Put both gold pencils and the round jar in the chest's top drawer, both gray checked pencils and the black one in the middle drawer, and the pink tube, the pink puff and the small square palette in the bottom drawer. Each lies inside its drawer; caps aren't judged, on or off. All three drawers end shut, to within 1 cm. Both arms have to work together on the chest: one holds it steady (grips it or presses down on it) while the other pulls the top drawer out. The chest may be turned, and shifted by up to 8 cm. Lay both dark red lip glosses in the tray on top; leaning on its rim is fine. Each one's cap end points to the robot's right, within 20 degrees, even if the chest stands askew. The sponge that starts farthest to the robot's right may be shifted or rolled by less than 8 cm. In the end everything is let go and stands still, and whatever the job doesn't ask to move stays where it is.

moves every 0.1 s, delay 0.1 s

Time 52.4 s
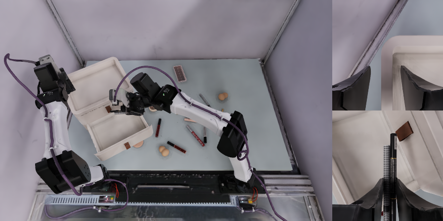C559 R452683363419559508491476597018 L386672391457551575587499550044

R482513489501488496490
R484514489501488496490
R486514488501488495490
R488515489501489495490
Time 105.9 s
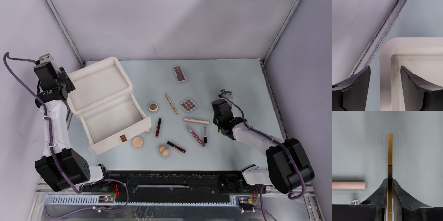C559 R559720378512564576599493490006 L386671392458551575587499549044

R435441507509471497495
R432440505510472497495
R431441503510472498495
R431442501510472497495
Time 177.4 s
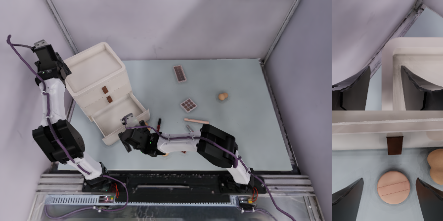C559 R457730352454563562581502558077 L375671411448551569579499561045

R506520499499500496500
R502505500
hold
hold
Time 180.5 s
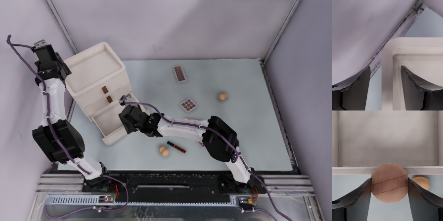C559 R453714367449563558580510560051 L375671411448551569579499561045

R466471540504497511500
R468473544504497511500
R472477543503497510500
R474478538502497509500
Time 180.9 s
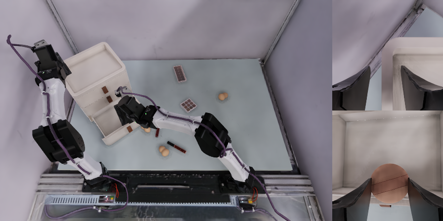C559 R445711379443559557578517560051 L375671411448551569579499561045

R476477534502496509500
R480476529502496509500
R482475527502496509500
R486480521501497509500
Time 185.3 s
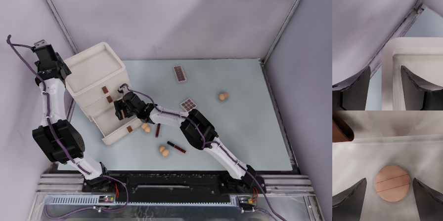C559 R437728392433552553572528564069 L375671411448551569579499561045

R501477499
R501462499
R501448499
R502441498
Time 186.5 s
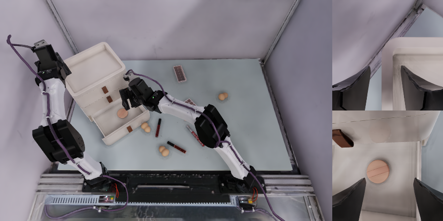C559 R454710396439557555576521561074 L375671411448551569579499561045

R536486502503498497500
R535484503504498499500
R537484503505498499500
R545488502504498498500
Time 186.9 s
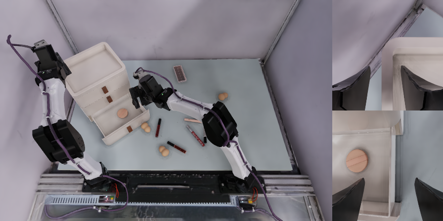C559 R465712398443561554577518561074 L375671411448551569579499561045

R536485504505499499500
R536485506505499500507
R536488505506498499507
R543495503505498498505
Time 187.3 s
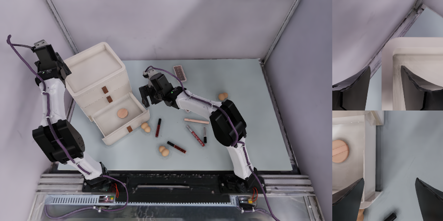C559 R477713400446563556579515560080 L375671411448551569579499561045

R534493502504498499500
R536492504505499499500
R536492503505499499500
R542496501505498498500
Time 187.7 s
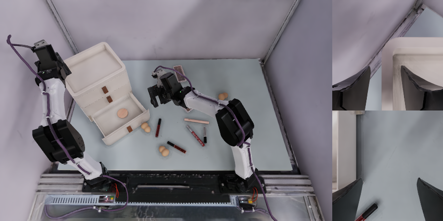C559 R488716402448565556580512559080 L375671411448551569579499561045

R534493500505498499500
R535493502506498500500
R536494501506498499500
R542498500505498499500
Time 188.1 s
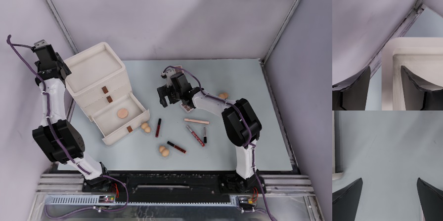C559 R500718403451566557580509559080 L375671411448551569579499561045

R533495500505498499500
R535495501505498499500
R532496499505498499500
R534498497505497498500
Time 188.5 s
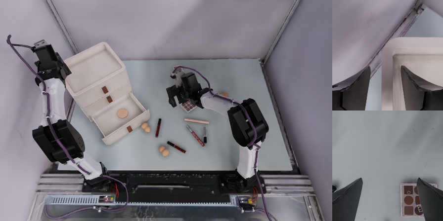C559 R511720405453566558581507558080 L375671411448551569579499561045

R531497497505497498500
R522494498505498499500
R516495497505497499500
R513496495505497499500
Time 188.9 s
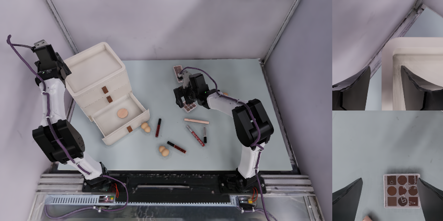C559 R519722407455567559582504557080 L375671411448551569579499561045

R514497494504497499500
R514497495504498499500
R513495496504499500500
R511495496504498500500
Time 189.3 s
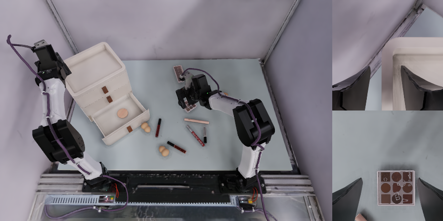C559 R523724406456568559582502558080 L375671411448551569579499561045

R511495495504498500500
R511495495504498500500
R509495494504498500500
R506493494504498500500
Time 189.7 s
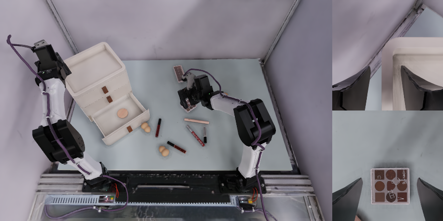C559 R525726407457568559582501558080 L375671411448551569579499561045

R504491494504498501500
R503490494503498501500
R503491493503499501500
R503491493503499501500
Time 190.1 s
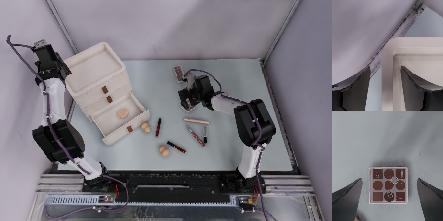C559 R525726406456567560581501558080 L375671411448551569579499561045

R502492495503499501500
R501494498
hold
R501503499
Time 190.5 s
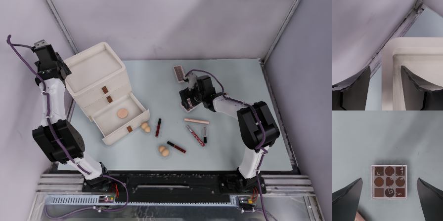C559 R526722406455564562581500559080 L375671411448551569579499561045

R501504499
R500503499
R500502500
R500502500
R500502499
R500503499
R500502500
R500502500
R500512499
R500519499
R500525499
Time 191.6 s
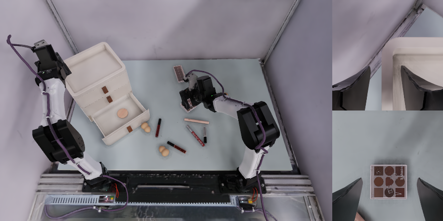C559 R526723405455564562581500559080 L375671411448551569579499561045

R500524500
R499523501
R499520502
R499518502
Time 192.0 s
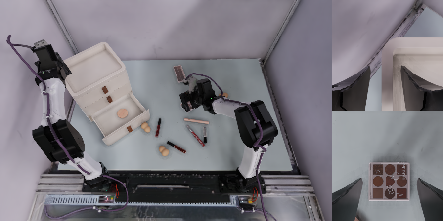C559 R526728405455565562581500559080 L375671411448551569579499561045

R499519501
R500517500
R500517500
R500517500
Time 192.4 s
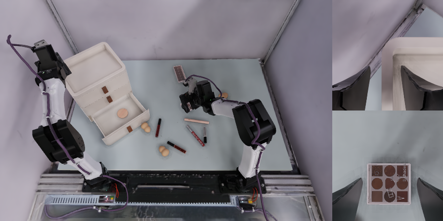C559 R526731405455564562581500559080 L375671411448551569579499561045

R500517500
R500516499
R500513499
R500510500
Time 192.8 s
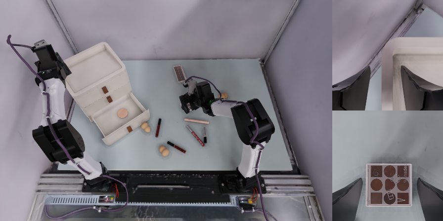C559 R526732405455564562581500559080 L375671411448551569579499561045

R500510500
R500510499
R500509499
R500506499
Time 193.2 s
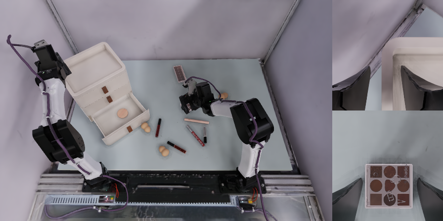C559 R526734405455565561581500559080 L375671411448551569579499561045

R500502500
R500501500
hold
R500501499499500500494
R500501499499500500494
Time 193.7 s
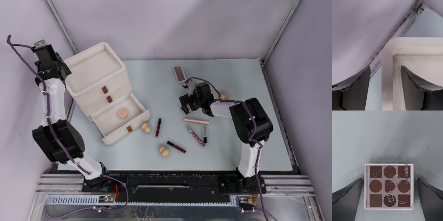C559 R526735405455565561581500559079 L375671411448551569579499561045

R500495499499500500488
R500489499499500500488
R501478499499500500488
R500467499499500500488
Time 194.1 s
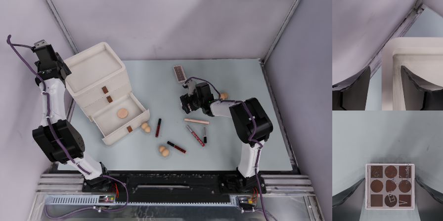C559 R526735405455565561581500559069 L375671411448551569579499561045

R491458497499500499494
R481449496500499500494
R468445498503499501494
R457444496504499502504
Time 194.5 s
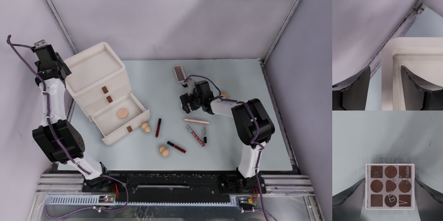C559 R524730403456569557580501560069 L375671411448551569579499561045

R454447495504500503500
R455451494504501503500
R458453495504502503500
R458455496504503502500
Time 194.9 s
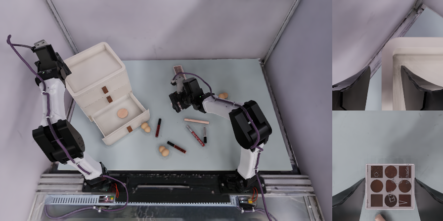C559 R509722399453569555577502564069 L375671411448551569579499561045

R469462499503503502500
R468466498503503502500
R468474496501504501500
R462477494501503500500
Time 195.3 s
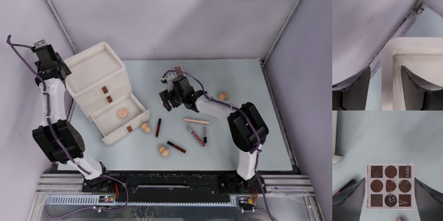C559 R499715398452567557577502564069 L375671411448551569579499561045

R467479495
R466478493
R467478494502503501500
R460476493502504501500
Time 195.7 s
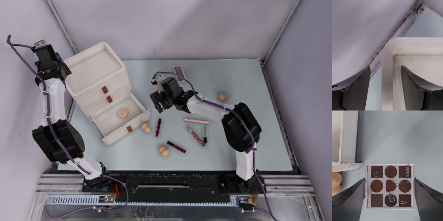C559 R489713394451568555576502565069 L375671411448551569579499561045

R466477494503503501500
R466479491502503501500
R467481491502503501500
R461480492503503501500
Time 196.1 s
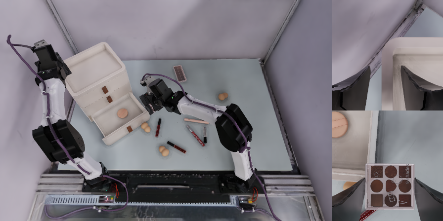C559 R477711391451568555575501566069 L375671411448551569579499561045

R468481493503503502500
R467482490503503502500
R467483490502503502500
R463481492503504502500
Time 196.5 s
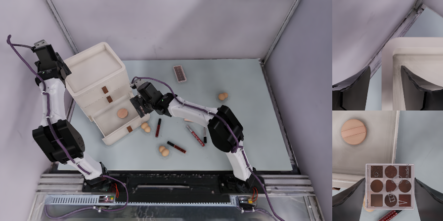C559 R466711387450568554575501567069 L375671411448551569579499561045

R460482489503503502500
R462485487503503501500
R468486489503503501500
R473487493503503501500
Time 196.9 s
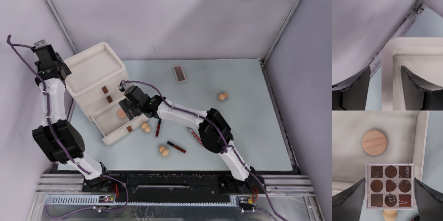C559 R453711382449567554573501568069 L375671411448551569579499561045

R481490498502504500500
R485493503502504500500
R486502510503504500500
R487512514503504501500
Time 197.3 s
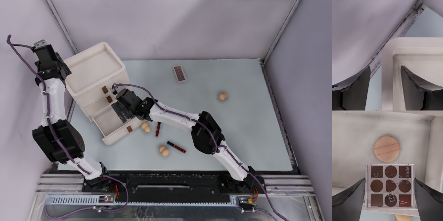C559 R447714382450567554574501568069 L375671411448551569579499561045

R490507512503503501500
R489506513503503502500
R487496516504503504500
R484490518506503506500
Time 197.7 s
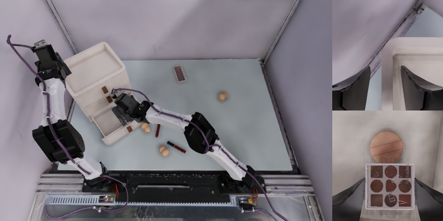C559 R446725383453571553574499567069 L375671411448551569579499561045

R486486515506503506500
R488488514505502505500
R489486514505502505500
R489487514505502505500
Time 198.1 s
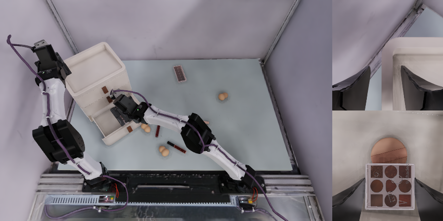C559 R443728385452570553574500567069 L375671411448551569579499561045

R491487514505502504500
R491486514505502505500
R492486514505502505500
R493488514504502504500
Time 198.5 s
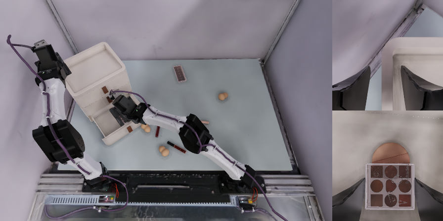C559 R442730386451569553574500567069 L375671411448551569579499561045

R494488513504502503500
R495487512504502503500
R498487510503502502500
R498487508503502502500
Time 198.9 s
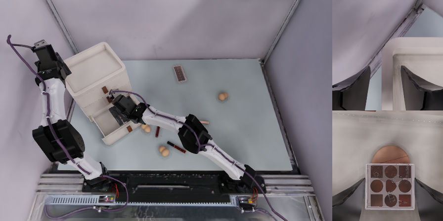C559 R440731387450568554574501567069 L375671411448551569579499561045

R498487508503502502500
R499487508503502502500
R499488508503502502500
R500489506503502501500
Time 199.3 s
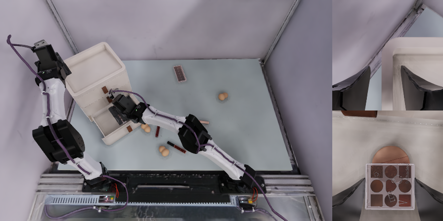C559 R440730388450567555574501567069 L375671411448551569579499561045

R500491505
R500494502
R501498500
hold
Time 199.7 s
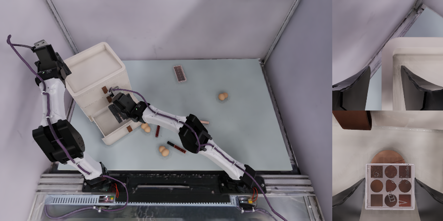C559 R440728390450565557576500565069 L375671411448551569579499561045

hold
hold
hold
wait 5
R500498499
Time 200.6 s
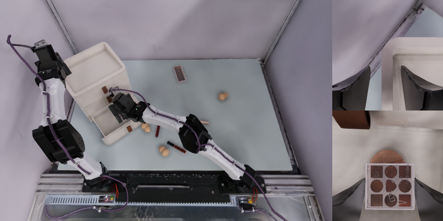C559 R440728390451566557576499565069 L375671411448551569579499561045

R499496499
R499495500
R499495500
R499496500500500501514
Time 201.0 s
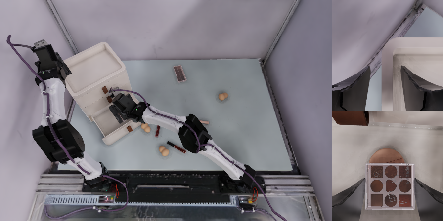C559 R440729389451566557576499565069 L375671411448551569579499561045

R499496500500500501511
R499491499500500501509
R500486499
R505473493
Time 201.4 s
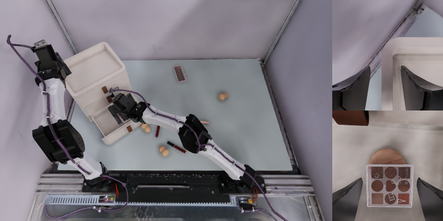C559 R440729389451566557576499565080 L375671411448551569579499561045

R511461487
R518449480500499501500
R522443477500498501500
R527452479499494500500
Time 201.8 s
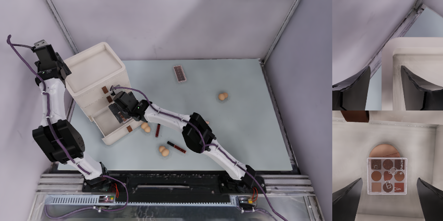C559 R445717387450565557576500565080 L375671411448551569579499561045

R531467481498489499500
R539489485497486496494
R541501490496484496494
R543502499497485497493
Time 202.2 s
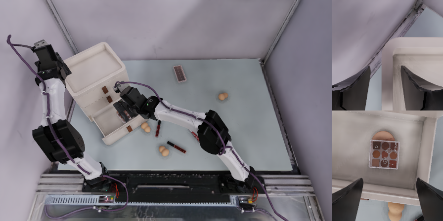C559 R456709380447567552569499572075 L375671411448551569579499561045

R542500502498486499488
R539499500498485501488
R537498498499485502492
R522498497499487502500
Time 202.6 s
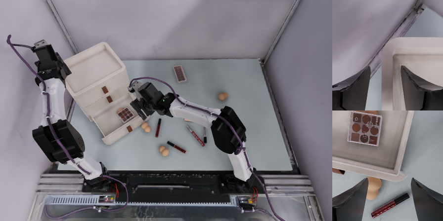C559 R473710382445570545562498578062 L375671411448551569579499561045

R523500497499488502491
R525503497499487502494
R536508495498486501493
R527504497498489501500
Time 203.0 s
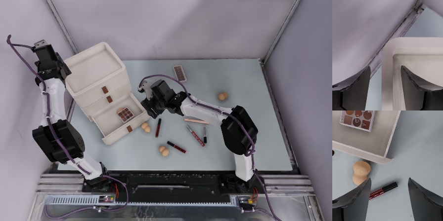C559 R483711382442571540555499583055 L375671411448551569579499561045

R527501499499489502494
R526502496499488502491
R535508491498486501492
R526507492498489501500
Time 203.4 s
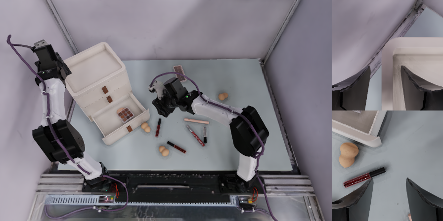C559 R494711383439571536550499587045 L375671411448551569579499561045

R528506495498489502491
R528506493498488503494
R536510490497487502494
R527507491498489502500
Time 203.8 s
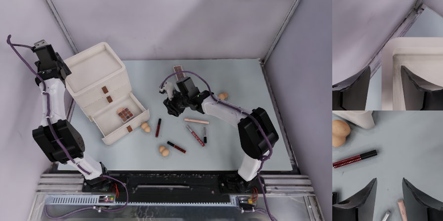C559 R505713383437571532545499590037 L375671411448551569579499561045

R527506491498489503495
R528509488498487503500
R535513485496486503500
R528510488496489502500
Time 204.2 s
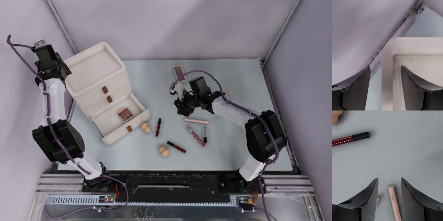C559 R516714383434569530539497592033 L375671411448551569579499561045

R527511487496488502500
R523513483496487503500
R524516480495487503500
R525516482494489503500
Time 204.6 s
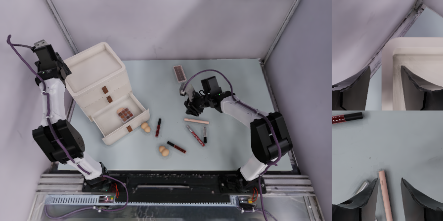C559 R526716384432568528533495594033 L375671411448551569579499561045

R515511483494490503500
R508512482494489504500
R504513482494489504500
R504515482493490504500
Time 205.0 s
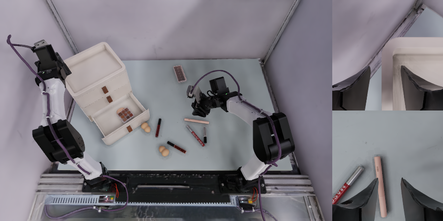C559 R531717383431567525528493596033 L375671411448551569579499561045

R504516484493492504500
R503517483492492504500
R502519483491493504500
R502519484491493504500
